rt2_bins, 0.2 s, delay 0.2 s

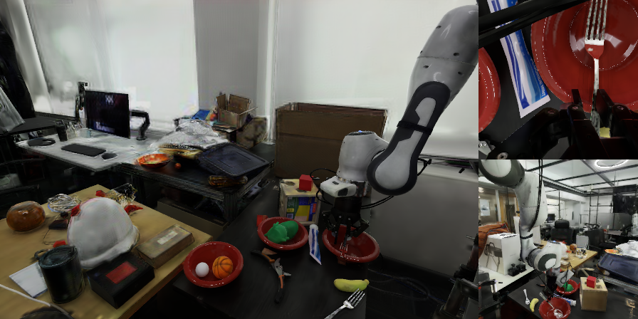R 489 -44 80, -3 8 -100, -93 -37 0, 23. Camera 247 611 586, 69 -63 -35, -67 -74 0

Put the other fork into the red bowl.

0 113 161 128 113 124 100 98
